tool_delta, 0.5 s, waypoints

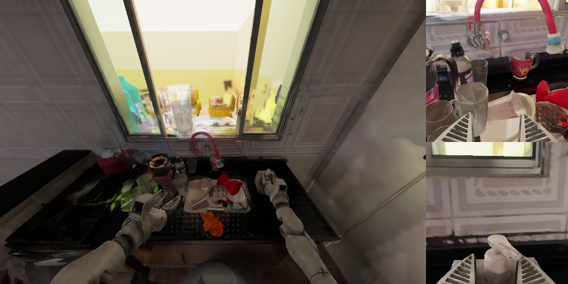R 362 612 547, 13 14 98, 99 0 -13, 46. L -189 512 326, 21 46 86, 97 1 -24, 52. Base. Camera 743, 0 55 84, 100 0 0

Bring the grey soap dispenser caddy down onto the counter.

R500500500500500500541 L500500500500500500499 B500500500
